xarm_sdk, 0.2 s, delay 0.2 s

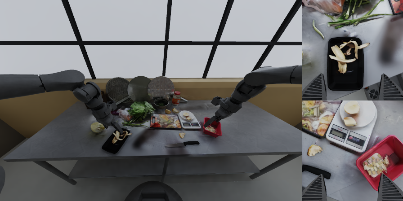R 502 -441 172, 18 7 -98, 38 -93 0, 119. L 448 286 168, 15 -6 -99, -35 -94 0, 119. Base. Camera 54 24 672, 84 0 -54, 0 -100 0
right.set_servo_cartesian([501.7, -441.2, 171.6, -179.9, -11.1, 22.1])
right.set_gripper_position(841)
left.set_servo_cartesian([448.2, 285.5, 168.1, 179.8, -9.2, -20.2])
left.set_gripper_position(842)
base.move(0.0, 0.0, 0.0)

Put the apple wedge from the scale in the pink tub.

right.set_servo_cartesian([501.7, -441.3, 171.5, -180.0, -11.0, 22.1])
left.set_servo_cartesian([448.1, 285.4, 168.2, 179.7, -9.1, -20.1])
base.move(19.3, 4.4, 0.0)
